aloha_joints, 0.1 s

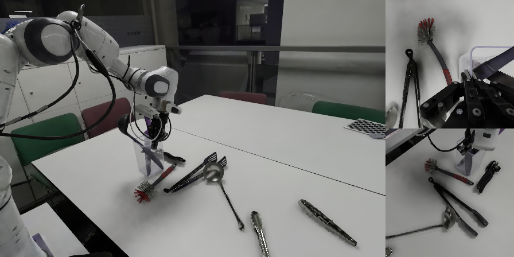R joints 13 31 -7 -99 11 110 6, 570 97 146, -34 8 -94, 9 99 5, 4. Camera 27 -664 627, 66 63 -41, 67 -74 -6
[0.221, 0.537, -0.115, -1.722, 0.195, 1.917, 0.110, 0.04]

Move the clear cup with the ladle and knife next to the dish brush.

[0.221, 0.535, -0.116, -1.728, 0.199, 1.921, 0.115, 0.28]
